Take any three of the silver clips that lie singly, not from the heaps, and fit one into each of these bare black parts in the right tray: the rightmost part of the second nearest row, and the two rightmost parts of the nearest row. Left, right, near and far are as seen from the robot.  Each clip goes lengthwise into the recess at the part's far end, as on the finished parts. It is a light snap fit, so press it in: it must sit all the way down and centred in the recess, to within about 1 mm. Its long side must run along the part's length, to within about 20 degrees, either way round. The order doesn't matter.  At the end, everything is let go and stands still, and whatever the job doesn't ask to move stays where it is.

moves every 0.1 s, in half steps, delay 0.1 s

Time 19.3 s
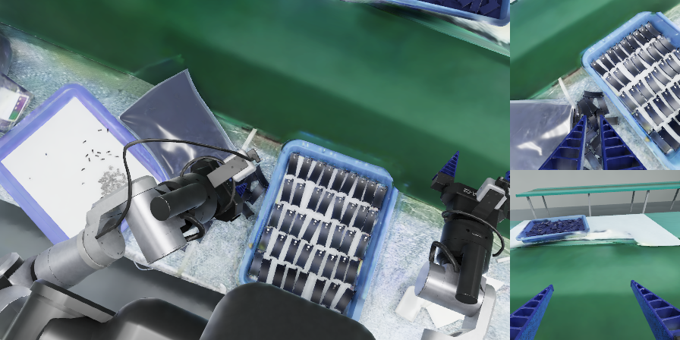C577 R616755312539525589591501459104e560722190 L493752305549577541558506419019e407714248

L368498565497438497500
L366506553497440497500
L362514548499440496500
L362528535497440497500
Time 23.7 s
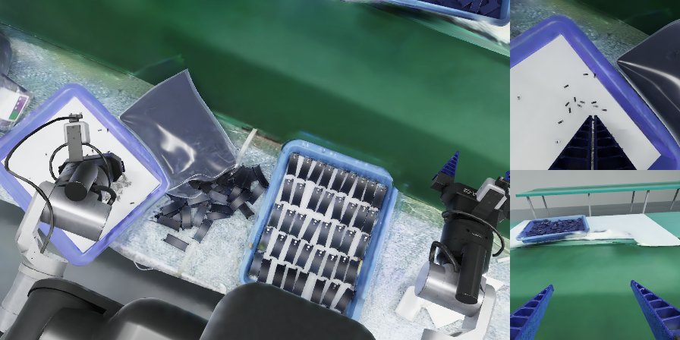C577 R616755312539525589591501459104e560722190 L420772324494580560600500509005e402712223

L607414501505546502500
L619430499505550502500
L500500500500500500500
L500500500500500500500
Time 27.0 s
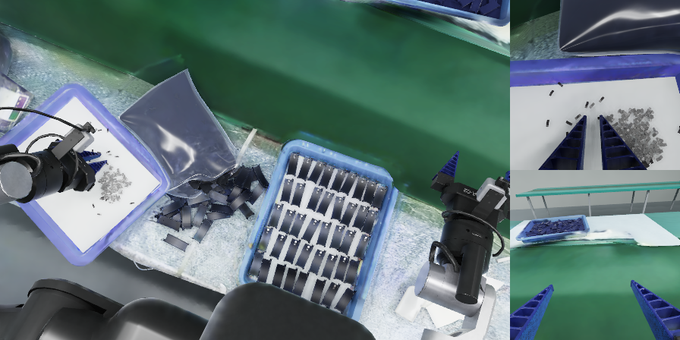C577 R616755312539525589591501459104e560722190 L417785325545579542567501425019e382691242

hold
L501502497
L501502497
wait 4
L501502496498500501500
L504506492496498501500
L503506490
L504506492
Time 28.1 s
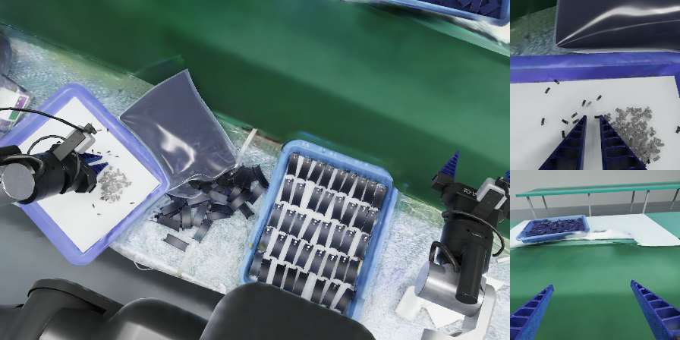C577 R616755312539525589591501459104e560722190 L418786324545580541568499426019e382691242

L501506496
L501502497
hold
hold
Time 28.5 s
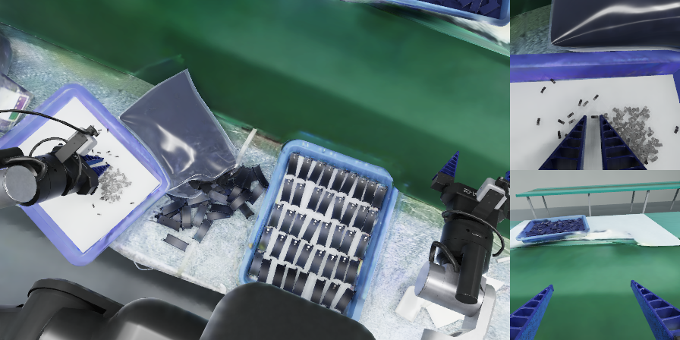C577 R616755312539525589591501459104e560722190 L418787323545580540567500426019e382691242

hold
L497502499
L496506499
L496508499
L496508499
L496508495498500501487
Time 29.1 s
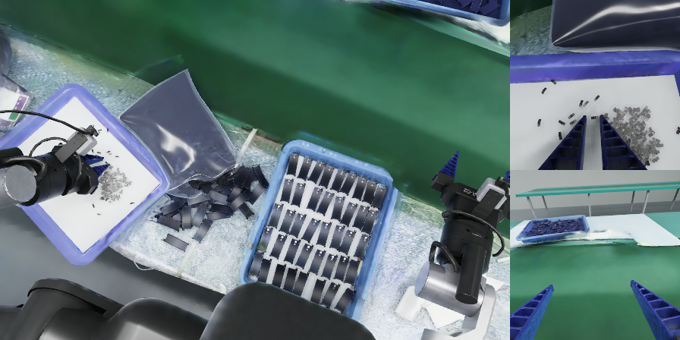C577 R616755312539525589591501459104e560722190 L418787323545579541567500426020e382691242

L494510494498500501487
L493510492498500501493
L491510493
L491508493
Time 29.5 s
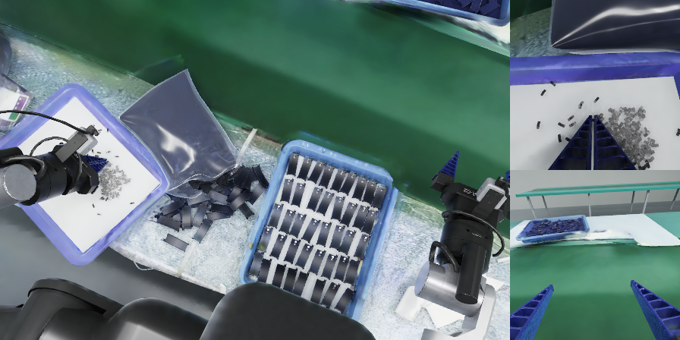C577 R616755312539525589591501459104e560722190 L419787323546579541567499426005e382692242

L491508493
L491508493
L491508493
L491508493
L491508493
L491508493499500503522
L491508493499500503522
L494510489498500501514
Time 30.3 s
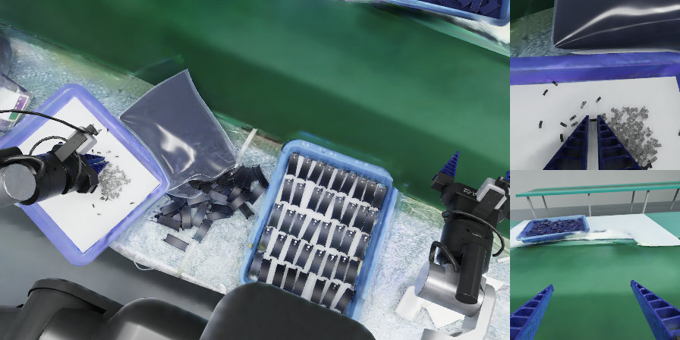C577 R616755312539525589591501459104e560722190 L418787324546579541567500426013e382692242

L496510489
L496508489
L496508489
L496508489
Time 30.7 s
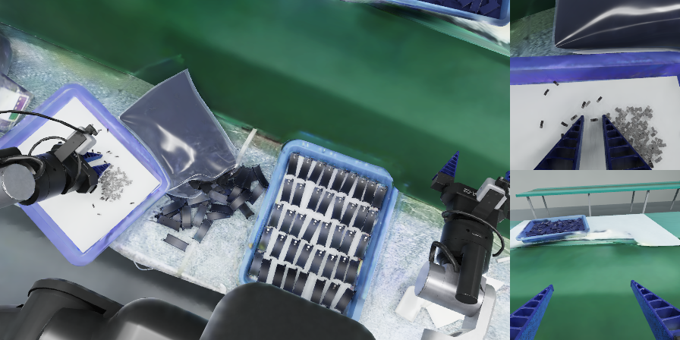C577 R616755312539525589591501459104e560722190 L418787324546579542567500426026e383692241

L496502489
L496496489
L497496492
L500496500
L501496504
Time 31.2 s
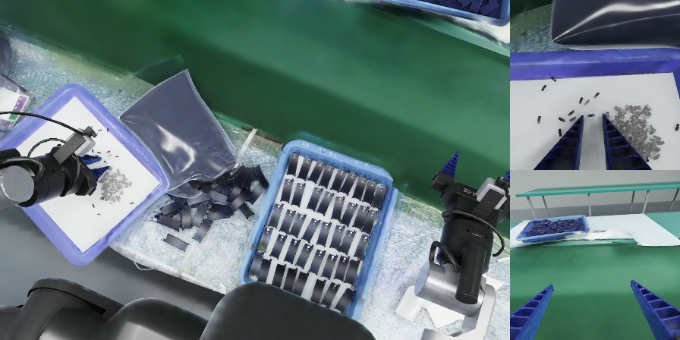C577 R616755312539525589591501459104e560722190 L417787322545579541567499426026e382691241

L501496504
L501496504
L501496504
L501498504
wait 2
L498502505501490502494
L494506506501480502494
L497508499500488500500
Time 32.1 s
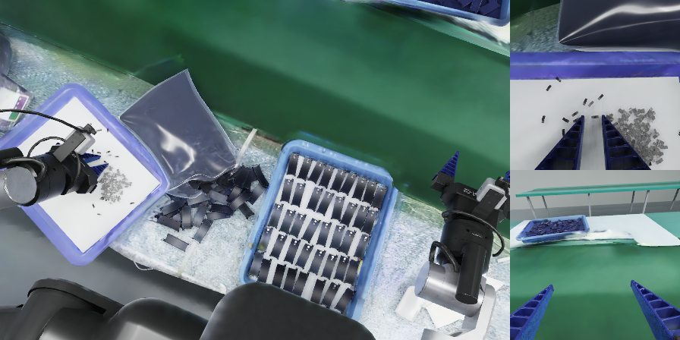C577 R616755312539525589591501459104e560722190 L417787324542580543571500430023e382691241

L501506496
L499506496499498498486
L498506494500498500486
L499504496500500500493
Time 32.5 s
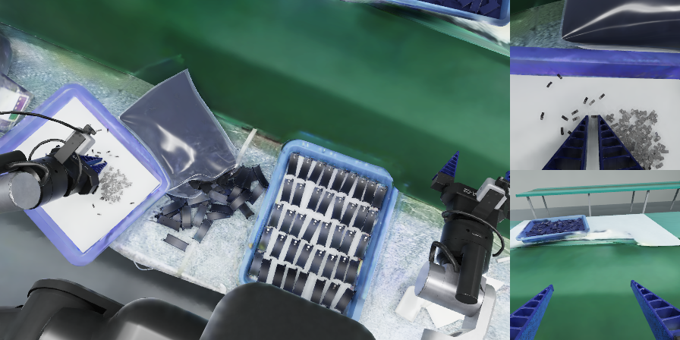C577 R616755312539525589591501459104e560722190 L417787324541580544573500432014e382691240

L501504496
L499504496
L499504496
L499504496
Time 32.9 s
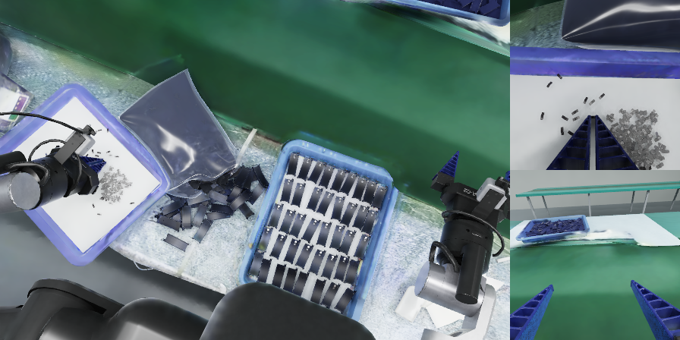C577 R616755312539525589591501459104e560722190 L417787324541579545573500432008e382691240

L499502498
L499502498
L499504496
L500482500
L501460502
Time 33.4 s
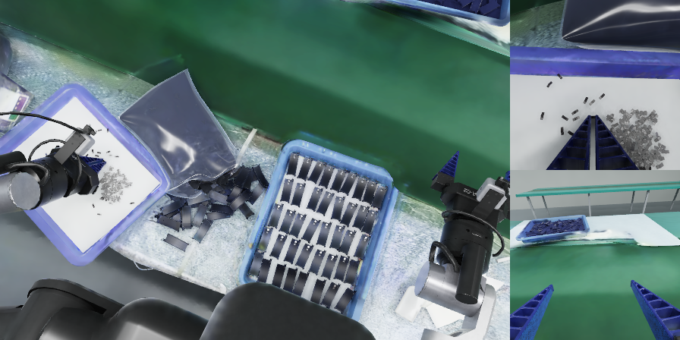C577 R616755312539525589591501459104e560722190 L417787323541579545574500432008e381690240

L517422505503508501500
L532398501502512499500
L563394503502518499500
L583404500503522501500
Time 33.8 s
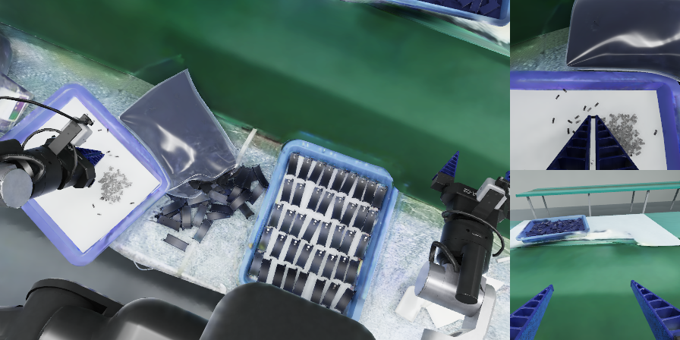C577 R616755312539525589591501459104e560722190 L421771324543579543570500429008e377681241

L607422495504528501500
L618440491503530501500
L627454486503530501500
L632462482504532501500
